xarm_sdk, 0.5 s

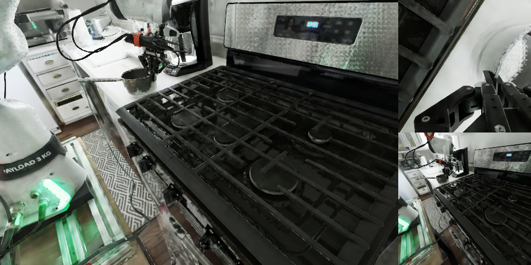R 443 274 67, -22 17 -96, -53 81 26, 7. Camera 114 -512 377, 44 67 -60, 78 -62 -13
arm.set_servo_cartesian([443.4, 273.9, 66.8, 164.7, -5.2, -145.3])
arm.set_gripper_position(65)

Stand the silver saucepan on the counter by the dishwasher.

arm.set_servo_cartesian([443.0, 282.0, 64.2, 165.3, -2.9, -146.0])
arm.set_gripper_position(0)
